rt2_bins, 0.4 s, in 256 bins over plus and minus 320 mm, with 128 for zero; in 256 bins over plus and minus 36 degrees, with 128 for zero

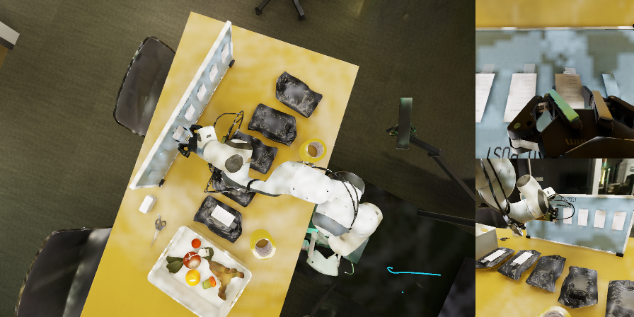R 822 -17 227, 77 -3 -64, 5 100 1, 56. Camera 529 31 1432, 3 -6 -100, -89 -46 0

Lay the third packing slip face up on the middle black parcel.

0 128 128 128 128 128 128 211
